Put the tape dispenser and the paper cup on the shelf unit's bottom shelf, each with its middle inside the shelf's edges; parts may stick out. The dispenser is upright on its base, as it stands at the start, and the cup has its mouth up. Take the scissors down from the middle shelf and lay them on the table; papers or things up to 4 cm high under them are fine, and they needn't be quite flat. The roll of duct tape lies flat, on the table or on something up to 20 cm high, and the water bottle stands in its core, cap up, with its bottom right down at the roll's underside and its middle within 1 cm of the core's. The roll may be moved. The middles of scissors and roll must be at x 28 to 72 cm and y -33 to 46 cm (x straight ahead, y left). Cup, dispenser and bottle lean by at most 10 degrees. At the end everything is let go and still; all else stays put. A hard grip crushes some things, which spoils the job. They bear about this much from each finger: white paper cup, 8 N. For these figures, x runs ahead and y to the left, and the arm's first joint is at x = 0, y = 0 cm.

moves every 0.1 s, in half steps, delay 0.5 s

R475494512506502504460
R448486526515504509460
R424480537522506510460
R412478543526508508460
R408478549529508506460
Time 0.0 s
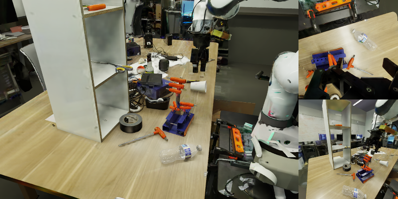C529 R556592468498596472445475420083e662499435

R430484539523508503469
R431486541523508503479
R426484545526510504488
R416482552531512506500
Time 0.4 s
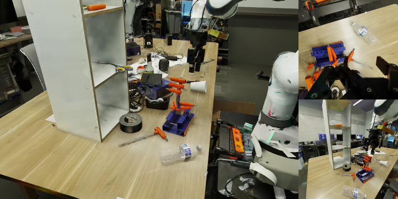C529 R547590471492597479445478419051e659498435

R432484544526510504500
R428484544525508506500
R423482548525508511500
R415478554526508514500
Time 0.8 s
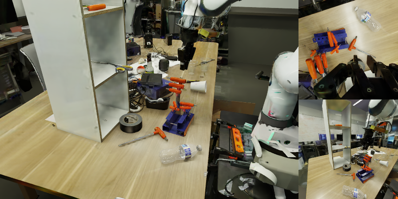C529 R537587476488599491443486419020e653496436

R432484544520508511500
R430484543518506511500
R424482546519506513500
R414478552523506516500
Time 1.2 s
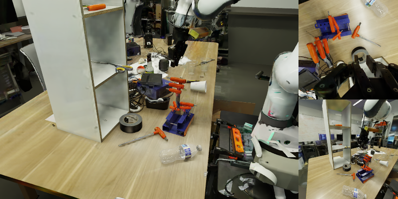C529 R526585481483599504441493419020e647495437

R430482543519506513500
R427484542517506514500
R421482545518506516500
R416480547519506518500
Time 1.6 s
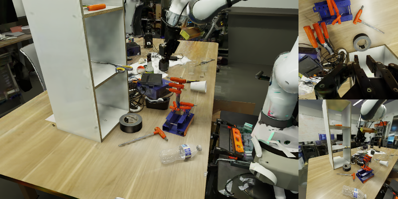C529 R515582487476596514440497420020e641495438

R428484540516504515500
R433490537513504514500
R441492536512504512500
R447492533511504510500
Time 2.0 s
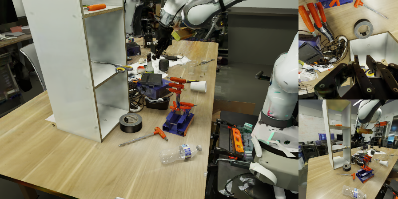C529 R505580492469592523438499421020e635494440

R453494528509504509500
R459494525508504507500
R465494520508502507500
R469494519505502506500
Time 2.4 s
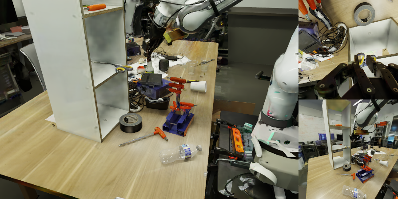C529 R495578497462587530438500422020e630495442

R473496517505502506500
R475496518505502506500
R475496518507502506500
R481496515504502505500
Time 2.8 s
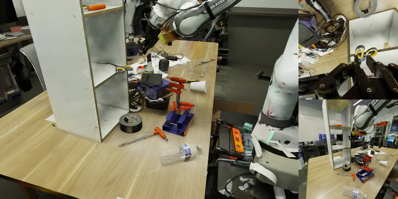C529 R490577500459585534437500422020e626495444

R485496511
R489496509
R493496508
R493496508
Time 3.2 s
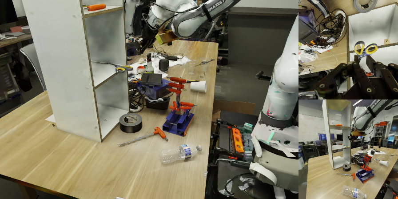C529 R487577501457583535437500423020e624496445

R494498507
R495500504
hold
hold
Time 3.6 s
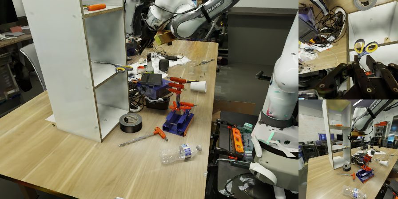C529 R486577502456582536437500423020e623496446

hold
hold
hold
R493518508
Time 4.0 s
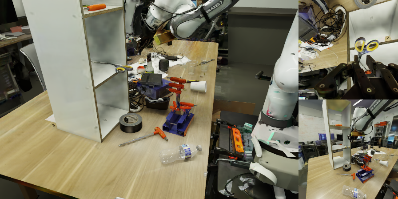C529 R485577503456582536436500423020e622496446

R481538517
R470560527500498500500
R461576535499496498500
R458580537
R457578540500496500500
R460564534
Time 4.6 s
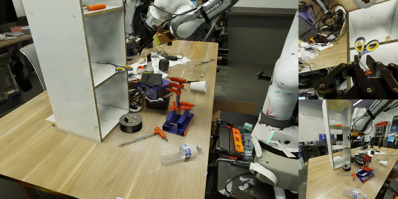C529 R484578503456582537436500423020e620496447

R465552529
R470540525
R472534521
R474534521
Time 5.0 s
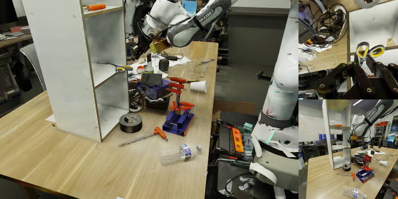C529 R480589508456582536438500422020e613499452

R474534521
R481526515
R487516510
R491504504
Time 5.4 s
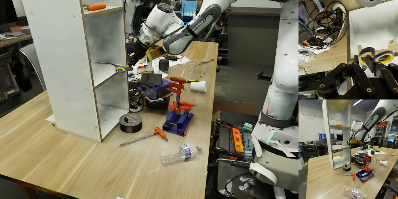C529 R475598512455582535438500421020e605502457

R496498502
R498496501
R500498500502500499480
R500500500502500499480
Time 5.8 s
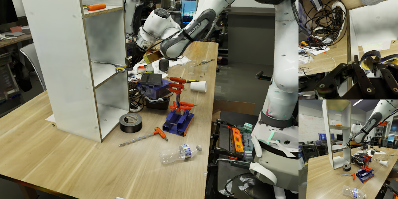C529 R473602514455582535438500421020e602504459

R502500499500500500483
R502500499499500498489
R503500501499500498489
R503500501499500498489
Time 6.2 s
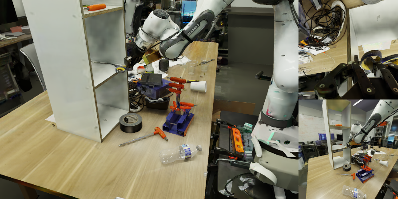C529 R472602514455582535438500421018e601505459

hold
hold
hold
hold
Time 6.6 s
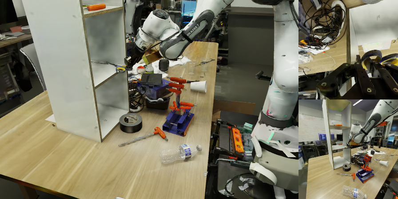C529 R472602514455582536438500421011e601505459

R505490498
R508478494
R512468492
R516458491
R514462492
R514472492
R512484492
R512492492
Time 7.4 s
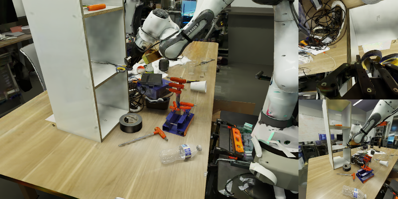C529 R472601514455582535438500422011e602504458

R510496493
R510496493
R510496493
R511496495
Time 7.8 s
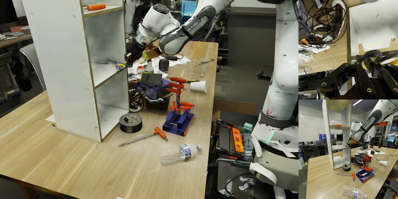C529 R472597514455582536438500422011e603503457

R510496498
R507498501
hold
hold
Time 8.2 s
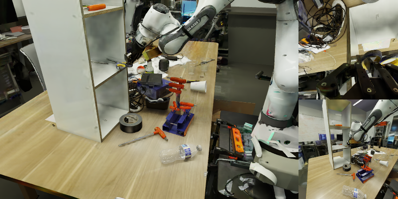C529 R472597513455582535438500421011e604503457

hold
hold
hold
hold
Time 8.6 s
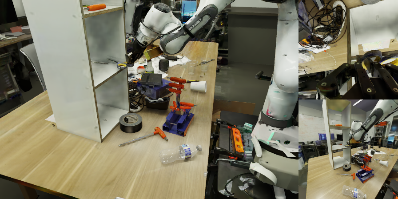C529 R474596513455582535438500421011e605503457

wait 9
R513494481502492504490
R530486460504484505490
R546478437506476508490
R561472422509472509490
R570466413511472510490
R560474435510480507490
R559480431511480506490
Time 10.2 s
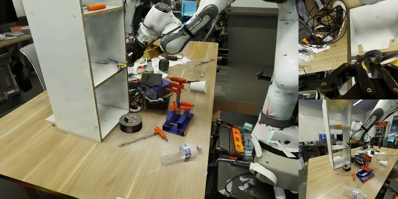C529 R474596512454582535441500420011e607502456

R556484426511476506490
R558488414514472507490
R549490429511478504490
R547498426511476504490
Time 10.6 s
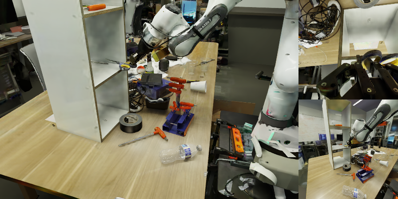C529 R479593501446578531451501413011e613499452

R545502420512474501490
R544508408513470500490
R538506425511476499490
R535516427508476498490
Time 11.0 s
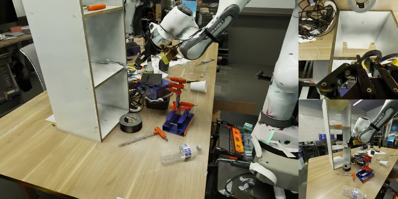C529 R485592491441576528462505408011e620497447

R530524427508474498490
R528534417509470496490
R524528432507476497490
R517534437505476496490
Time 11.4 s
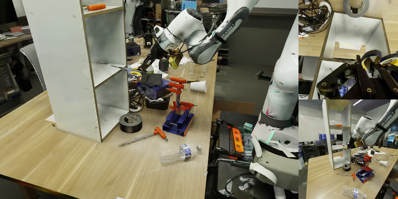C529 R489593479438575524474509404011e624496444

R512542440504474494490
R507556433503470492490
R503548444502476495490
R495556445499476494490
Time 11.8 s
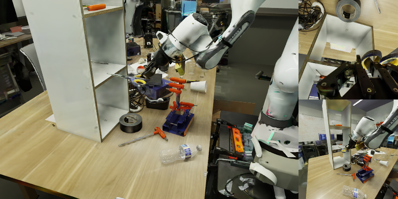C529 R492598468437576519487513402011e625495443

R488564446499474494490
R481572443498472492490
R479558455498478495490
R469562457496478495490
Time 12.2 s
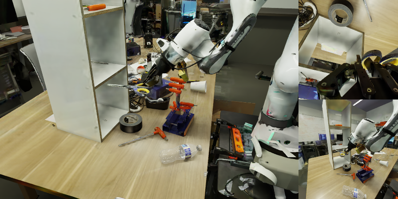C529 R494605460439578513499516401011e623496443

R464566455496476495490
R461576452495472494490
R466564463496478495490
R460568465494478496490
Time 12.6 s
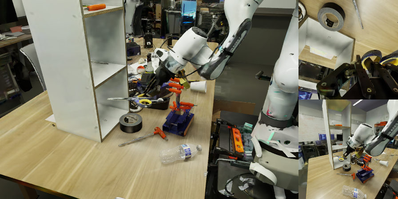C529 R494616453442581506511515402011e615498447

R456570467492478497490
R453578464490476498490
R461564472491480500490
R457570473489480501490
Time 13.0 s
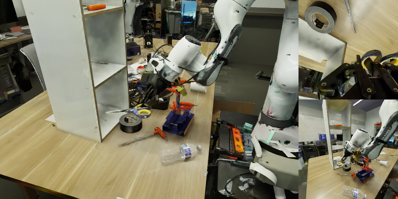C529 R490625447446584499522513403011e606502452

R453574473489478501490
R449580470489476501490
R456566476490482502490
R453570480490482502490
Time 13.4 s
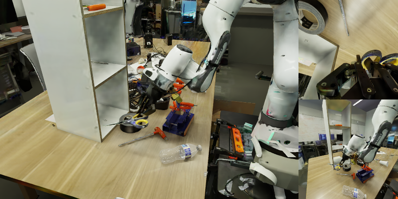C529 R487634443448585492530510405011e597507457

R452574478491482504490
R447582476491480504490e438600561
R458568480491484504490
R458574480491486504490
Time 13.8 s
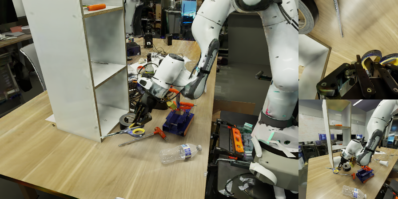C529 R482645440451586484539506408011e588516465

R459578483492486506490
R460580485494486505490
R467566484494488505490
R472560486494492505490
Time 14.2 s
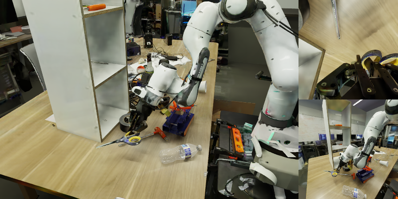C529 R476655438452585478545502411011e580526472

R480552489495494504490
R485546491498494505490
R489540490498494505490
R491528491500494504490
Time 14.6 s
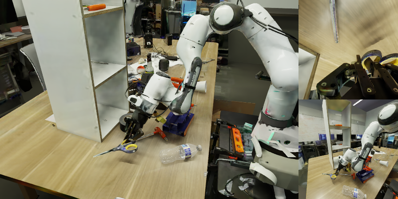C529 R472665437452584473550500413011e575537477

R494526492
R496524491
R498524492
R500524491
